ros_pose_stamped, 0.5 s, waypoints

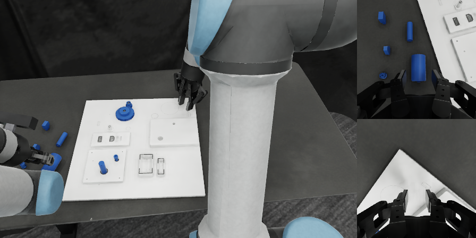R 558 -125 48, -12 19 -97, -83 -56 -1, 30. L 371 301 75, 40 -15 -91, -36 -93 0, 44. Camera -130 2 726, 67 -10 -74, -15 -99 0
right_pose: {position: {x: 0.5578, y: -0.1252, z: 0.0476}, orientation: {x: -0.876, y: 0.468, z: 0.099, w: 0.057}}
right_gripper: {position: 0.0302}
left_pose: {position: {x: 0.3713, y: 0.3013, z: 0.0753}, orientation: {x: 0.959, y: -0.179, z: 0.214, w: 0.041}}
left_gripper: {position: 0.0438}

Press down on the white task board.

right_pose: {position: {x: 0.5576, y: -0.1244, z: 0.0384}, orientation: {x: -0.876, y: 0.468, z: 0.099, w: 0.056}}
right_gripper: {position: 0.0304}
left_gripper: {position: 0.0437}
